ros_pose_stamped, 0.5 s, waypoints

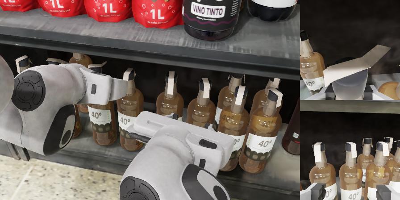R 469 -33 235, 93 -16 -32, -18 -98 -1, 64. L 579 224 231, 85 -8 -52, -9 -100 0, 29. Camera -23 -55 719, 74 17 -65, 22 -97 0
right_pose: {position: {x: 0.4694, y: -0.0327, z: 0.2354}, orientation: {x: 0.810, y: -0.075, z: 0.579, w: 0.047}}
right_gripper: {position: 0.0639}
left_pose: {position: {x: 0.5790, y: 0.2239, z: 0.2314}, orientation: {x: 0.871, y: -0.037, z: 0.489, w: 0.023}}
left_gripper: {position: 0.0290}

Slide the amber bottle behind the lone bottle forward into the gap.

right_pose: {position: {x: 0.4681, y: -0.0332, z: 0.2322}, orientation: {x: 0.812, y: -0.074, z: 0.577, w: 0.050}}
right_gripper: {position: 0.0638}
left_pose: {position: {x: 0.5912, y: 0.2198, z: 0.2283}, orientation: {x: 0.871, y: -0.040, z: 0.488, w: 0.025}}
left_gripper: {position: 0.0000}
